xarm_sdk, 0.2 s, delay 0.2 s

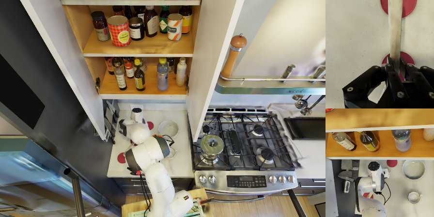R 575 169 71, -19 18 -97, 67 75 1, 19. Camera -122 61 1407, 59 -11 -80, -18 -98 0
arm.set_servo_cartesian([574.9, 168.9, 71.0, 179.6, -14.9, 138.3])
arm.set_gripper_position(184)

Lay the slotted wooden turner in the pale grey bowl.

arm.set_servo_cartesian([587.9, 100.3, 108.1, 180.3, -13.8, 131.3])
arm.set_gripper_position(0)
